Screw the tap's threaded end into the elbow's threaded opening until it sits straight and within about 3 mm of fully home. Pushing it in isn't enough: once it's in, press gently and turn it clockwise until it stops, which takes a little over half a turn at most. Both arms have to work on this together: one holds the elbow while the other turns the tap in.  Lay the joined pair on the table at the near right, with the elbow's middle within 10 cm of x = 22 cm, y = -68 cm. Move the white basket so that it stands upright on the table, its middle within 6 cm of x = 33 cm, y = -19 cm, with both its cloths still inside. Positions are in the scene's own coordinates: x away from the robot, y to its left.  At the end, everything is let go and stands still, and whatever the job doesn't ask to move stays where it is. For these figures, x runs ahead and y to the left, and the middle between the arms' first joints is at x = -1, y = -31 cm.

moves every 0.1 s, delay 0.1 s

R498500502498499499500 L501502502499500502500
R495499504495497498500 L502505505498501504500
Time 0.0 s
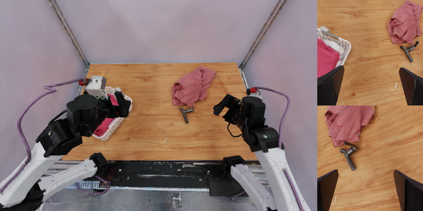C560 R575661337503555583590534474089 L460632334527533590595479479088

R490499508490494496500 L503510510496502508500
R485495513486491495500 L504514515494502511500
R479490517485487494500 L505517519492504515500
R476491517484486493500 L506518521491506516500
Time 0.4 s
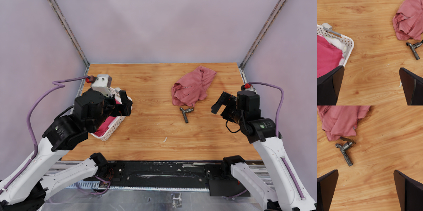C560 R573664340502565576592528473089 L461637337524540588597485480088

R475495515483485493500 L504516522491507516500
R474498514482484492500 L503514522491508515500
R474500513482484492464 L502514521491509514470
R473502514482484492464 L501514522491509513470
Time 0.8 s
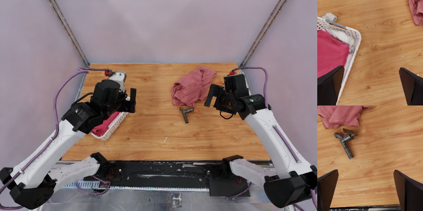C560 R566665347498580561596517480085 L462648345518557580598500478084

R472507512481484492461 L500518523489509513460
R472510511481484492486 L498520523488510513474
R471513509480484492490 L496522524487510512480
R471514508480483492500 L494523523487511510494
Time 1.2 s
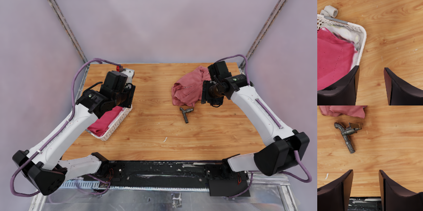C560 R558669353497590543599507491041 L461657352513571569595510471037

R470517506480483492500 L493525523486511509500
R470519504480483492500 L492527522486512507500
R479512499486487494500 L496515516491510504500
R480514497486488494500 L494516514491510503500
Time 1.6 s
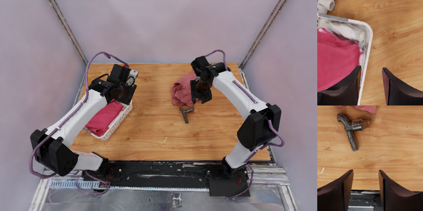C560 R549676358500597524600499505041 L458669359509583555592514463034

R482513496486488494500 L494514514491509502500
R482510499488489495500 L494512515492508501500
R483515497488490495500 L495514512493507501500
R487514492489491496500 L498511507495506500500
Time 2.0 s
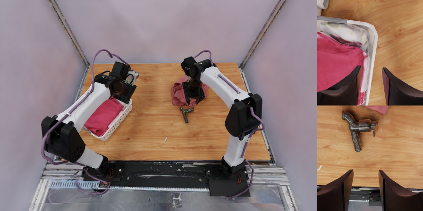C560 R544682359503599512599495514041 L455677363509589545589513457034

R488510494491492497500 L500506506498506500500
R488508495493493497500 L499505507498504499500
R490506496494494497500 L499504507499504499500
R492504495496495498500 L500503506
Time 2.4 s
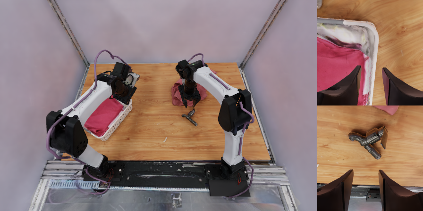C560 R541688359506600504598494519041 L454681363509591539587511453034

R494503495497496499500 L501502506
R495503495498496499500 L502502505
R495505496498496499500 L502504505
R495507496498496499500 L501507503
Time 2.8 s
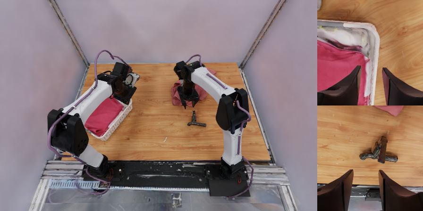C560 R540689359507600503598493521041 L454682364510591539587511452034

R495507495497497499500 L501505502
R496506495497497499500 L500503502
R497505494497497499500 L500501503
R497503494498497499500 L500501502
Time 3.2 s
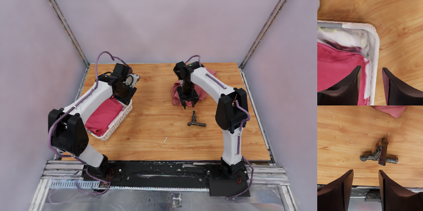C560 R540690359507600502597493521041 L454683364510591539587511452034

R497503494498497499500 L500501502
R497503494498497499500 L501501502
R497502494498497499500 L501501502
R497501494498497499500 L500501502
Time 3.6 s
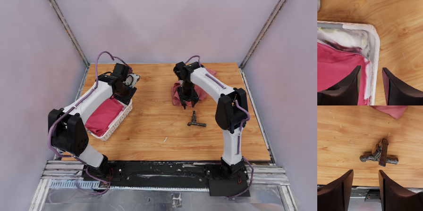C560 R540691359507600502597493522041 L454683365511591540587511451034

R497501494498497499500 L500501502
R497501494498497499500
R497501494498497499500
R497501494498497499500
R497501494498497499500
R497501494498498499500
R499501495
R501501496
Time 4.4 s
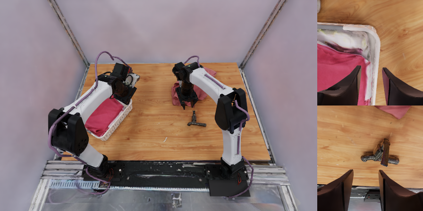C560 R539691358506600502597493524041 L454683365512591540586510451034

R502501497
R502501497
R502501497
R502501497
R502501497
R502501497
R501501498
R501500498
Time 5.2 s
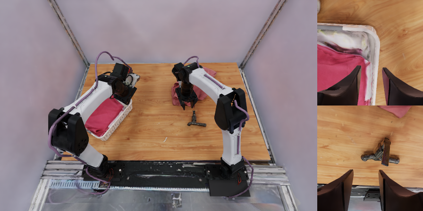C560 R539691358507600501597493524041 L454683365512591540586510450034

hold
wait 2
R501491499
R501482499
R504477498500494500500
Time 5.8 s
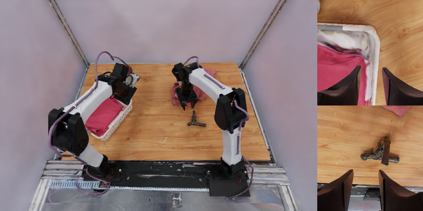C560 R539691357508600500597492524041 L454683365512591540586510450034

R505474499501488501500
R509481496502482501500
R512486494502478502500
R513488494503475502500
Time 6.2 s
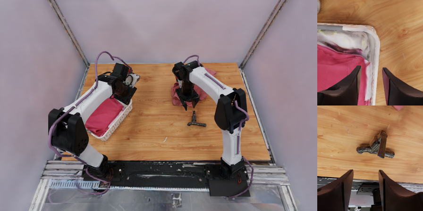C560 R541688355509600497594492534041 L454683365512591540586510450034

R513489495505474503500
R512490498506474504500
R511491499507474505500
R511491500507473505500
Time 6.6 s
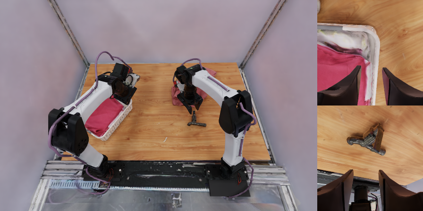C560 R546689351510599496583494555041 L454683365512591540586510450034

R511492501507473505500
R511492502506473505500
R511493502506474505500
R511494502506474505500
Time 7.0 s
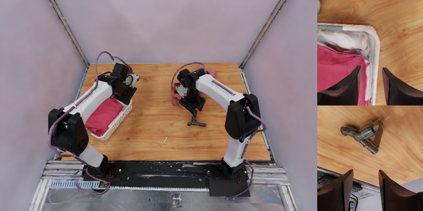C560 R550689348509600498567496574041 L454683365512591540586510450034

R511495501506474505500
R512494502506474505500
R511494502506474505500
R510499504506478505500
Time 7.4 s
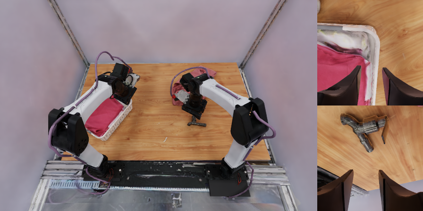C560 R554691345507600499546497589041 L454683365512591540586510450034

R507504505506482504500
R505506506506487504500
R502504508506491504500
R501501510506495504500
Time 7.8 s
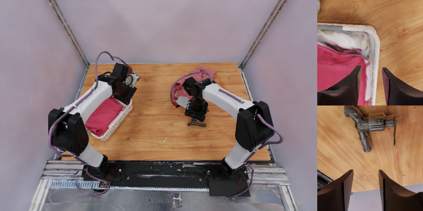C560 R556694343507600500530498595041 L454683365512591540586510450034

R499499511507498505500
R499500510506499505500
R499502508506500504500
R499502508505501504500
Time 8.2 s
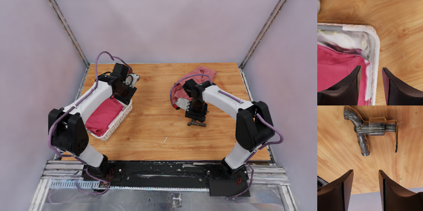C560 R557696343506600501526498597041 L454683365512591540586510450034

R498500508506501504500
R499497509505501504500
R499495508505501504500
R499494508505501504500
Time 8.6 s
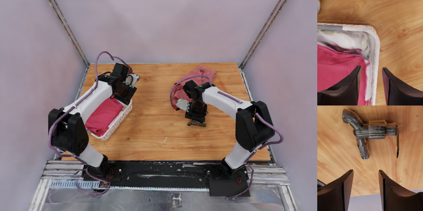C560 R557698343505600502525497597041 L454683365512591540586510450034

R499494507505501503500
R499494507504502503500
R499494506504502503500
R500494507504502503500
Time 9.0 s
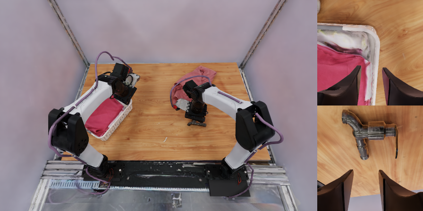C560 R557698344505600502525497597041 L454683365512591540586510450034

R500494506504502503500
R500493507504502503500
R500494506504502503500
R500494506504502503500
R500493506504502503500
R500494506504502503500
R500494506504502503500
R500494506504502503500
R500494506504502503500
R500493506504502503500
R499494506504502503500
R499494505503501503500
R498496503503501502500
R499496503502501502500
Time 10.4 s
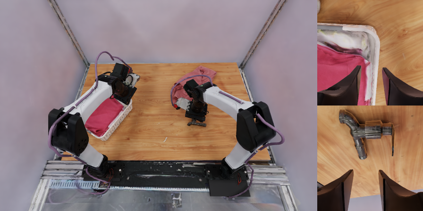C560 R557698344504600504526495596041 L454683365512591540586510450034

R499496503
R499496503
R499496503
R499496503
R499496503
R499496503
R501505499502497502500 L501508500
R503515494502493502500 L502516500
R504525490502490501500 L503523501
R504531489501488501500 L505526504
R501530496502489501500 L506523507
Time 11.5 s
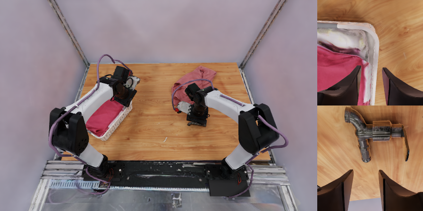C560 R559702341503600503522496598041 L453688363511592537586510450034

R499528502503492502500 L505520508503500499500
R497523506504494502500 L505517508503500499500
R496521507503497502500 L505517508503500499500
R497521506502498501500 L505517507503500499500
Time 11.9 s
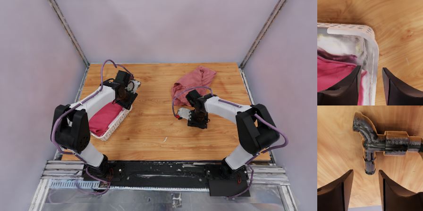C560 R560710339502600505515495599041 L453695364511592537586510450034

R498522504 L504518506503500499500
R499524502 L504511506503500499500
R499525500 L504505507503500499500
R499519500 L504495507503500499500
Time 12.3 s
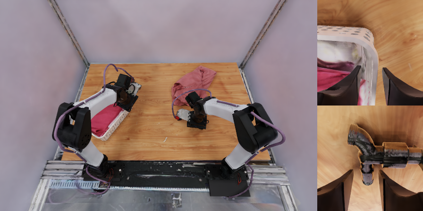C560 R559714340501600507514493599041 L453701364511592536586510450034

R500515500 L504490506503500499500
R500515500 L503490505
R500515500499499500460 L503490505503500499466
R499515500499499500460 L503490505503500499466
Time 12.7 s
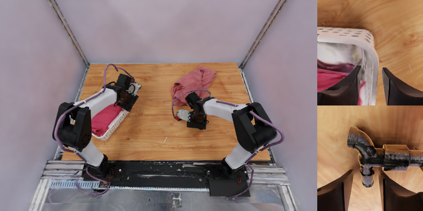C560 R559715340501600507514493599035 L454701364511592537586510450028

R499515502499499500471 L504490505503500499478
R499514502499499499482 L504490505
R499514502499499499482 L504490505
R499514502499499499482 L504490505502499499500
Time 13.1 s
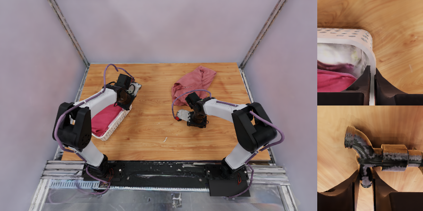C560 R559715340501600506514494599019 L453701364511592537586510450005

R500511502 L504490505503499499496
R500508502 L504490505503499499496
R499505502 L504490505503499499496
R499502502 L504490505503499499496
R499500502 L504490505503499499496
L504491505502499499496
R500500502 L503491505
R500500502 L503491505
R500500502 L503492505
L503492505
L503492505503499499496
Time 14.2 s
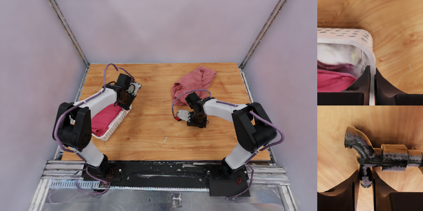C560 R559715340501600506514494599019 L453700364511592537586510450005

R499500502 L503492505503499499496
R499500502 L503492505
R500500502 L503492505
L503492505
L503493505
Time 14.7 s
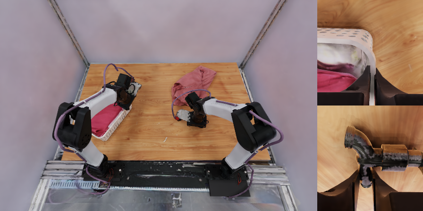C560 R559715340501600506514494599019 L454700364511592537586510450005

L503493504
L503494503
L502495503
L502495503
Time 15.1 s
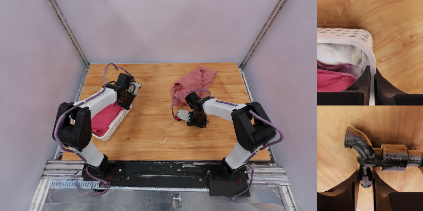C560 R559715340501600505514495599019 L454700364510592537587510451005

L502495503
L502495503
L502495503
L502495503
L502495503
L502495503
L501495503
L501497503
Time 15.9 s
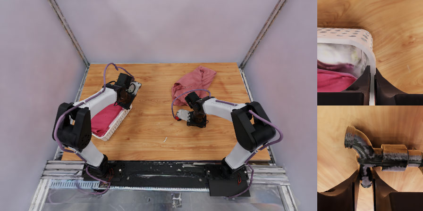C560 R559715340502600505514495599019 L454699365511592538587510452005

L500498502
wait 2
R500486500 L500492501
R500472500 L500484500500500500496
R499458501501501501490 L500485500
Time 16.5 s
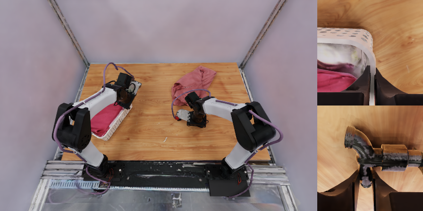C560 R559714340502600505514495599019 L455698365511592539587509452005

R500448502502503502490 L499489499
R501449500502503502490 L496497496
R501449503504510504490 L499502488498502503496
R501452506505515506490 L503503483498503503496
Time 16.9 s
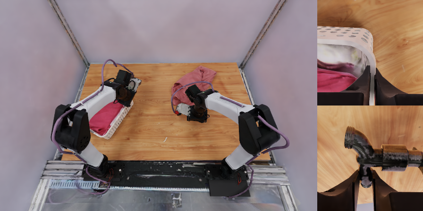C560 R558702343500600508514492599019 L456694366513590541588508453005

R502465503504515506490 L502503484498503503496
R500466507506518508490 L508506476498505504496
R497468509507519510490 L512510467496506505496
R495466513509522512490 L521513462496508505496
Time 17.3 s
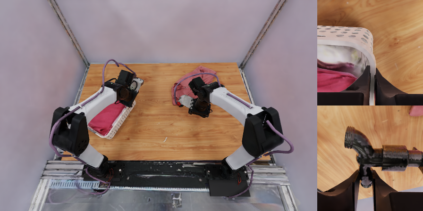C560 R559693347499599512527489596019 L460691363516589542586508450005

R493464516511522513490 L528513462496508505496
R493468513509519512490 L521512471497505505496
R493468513509519512490 L521513478497504506496
R493468515510519513490 L522514483497504506496
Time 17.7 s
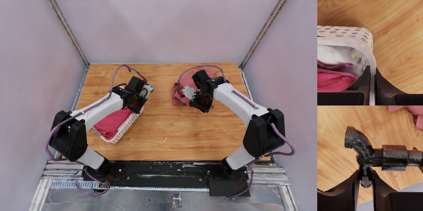C560 R558686352494598520544485588019 L473691354521590539580507440005

R493470513509517512490 L520514486497503506496
R494469515510518513490 L527513493498504506496
R492467518511518514490 L531513500498504506496
R492468517510516514490 L529513504499503506496
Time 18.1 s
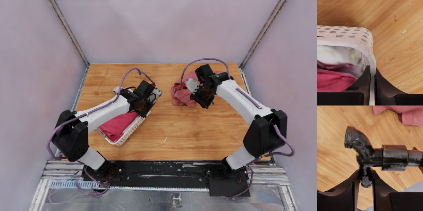C560 R558681356491596526558484580019 L482691349523590537576507435005

R492466519511517515490 L531513507499504506496
R492465521512517515490 L532513509499504506496
R491468519512516514490 L528513511499504506496
R491467522513516515490 L530514513499504506496
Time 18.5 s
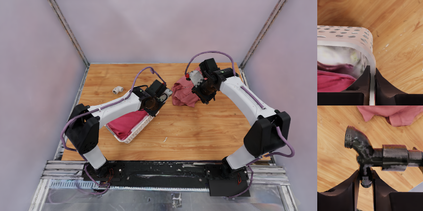C560 R558675361488594533571485569019 L495691351525590536573507432005

R491466524513517516490 L530516514499505506496
R491466523513515516490 L526517513499504506496
R491462528515517518490 L526523513499505506496
R490461530516518519490 L524528513498505506496
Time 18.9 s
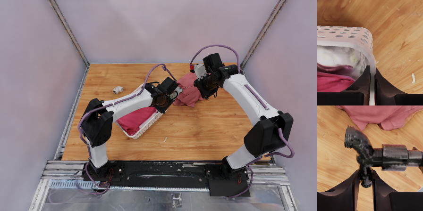C560 R557670365485590541581488557019 L506692355526590535570508429005

R490458532517520521490 L521529512498504506496
R490455535518520522490 L518529512499504505496
R490454536518520523490 L510523507499504504496
R490453537518520524490 L506518504500504502496
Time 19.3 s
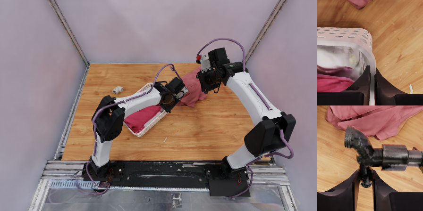C560 R557664372482584551591495541019 L512696358524591534568509427005

R490453537519519524490 L496513500500503502530
R490453536519518525490 L489510497500503502530
R490454536519517525490 L489510497500503502526
R491452536519516526490 L486512494498503503500
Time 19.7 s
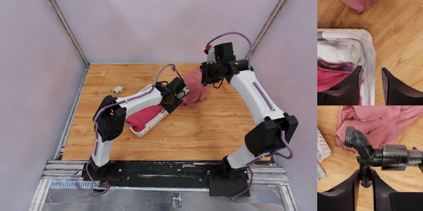C560 R557658379480576562597507523019 L514696359525590535568509427033

R491449536520516526490 L487501495498502504500
R492448536521515526490 L488492495497502505500
R491448534521514526490 L486480496496501505500
R492448532521512526490 L486467498496500505500
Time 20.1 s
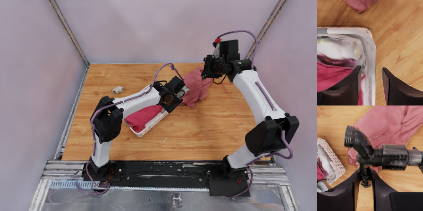C560 R557652386478566572597523508019 L513692359526590536567510427034

R493454525519509521490 L486472498496500505500
R493456523519508522490 L474483506493493505500
R493457521518508523490 L463496514490486505500
R494456521519509525490 L455505522487479505500
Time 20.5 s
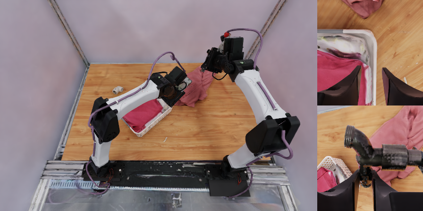C560 R556646393477555580592539500019 L514678361529588538568509428034

R495453520520509527490 L451510529485474503500
R496450519522508527490 L452520528484473503500
R495448517522507528490 L455530524482473503500
R495444513523505528490 L455536521481474503500
